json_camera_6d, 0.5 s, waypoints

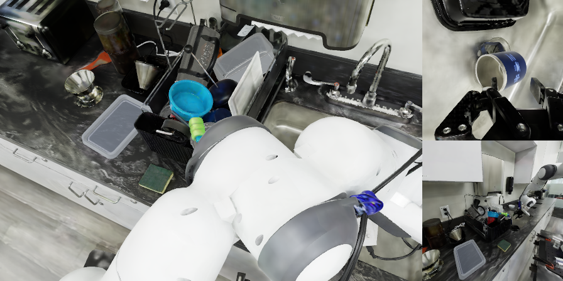R 411 124 949, -4 -12 99, -24 -96 -13, 54. Camera 1046, -14 -53 -83
{"arm": {"position": [0.411, 0.124, 0.949], "rotation": [-0.969, 0.245, -0.004, -0.243, -0.962, -0.128], "gripper": 0.054}}

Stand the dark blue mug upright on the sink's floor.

{"arm": {"position": [0.420, 0.108, 1.018], "rotation": [-0.971, 0.237, 0.009, -0.235, -0.958, -0.161], "gripper": 0.054}}
